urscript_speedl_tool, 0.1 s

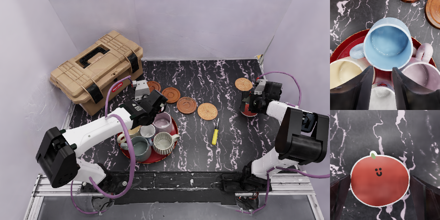R 421 809 490, 7 76 64, 99 1 -11, 88. L -112 702 416, -20 65 73, 97 0 26, 28. Camera 852, -2 86 51, 100 3 0

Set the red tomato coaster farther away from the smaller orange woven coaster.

speedl(in_tool([0.000, 0.000, 0.000, -0.01, 0.04, -0.01]), a=5) # right
rq_move(58) # right
speedl(in_tool([0.000, 0.000, 0.000, 0.00, 0.00, 0.00]), a=5) # left
rq_move(179) # left
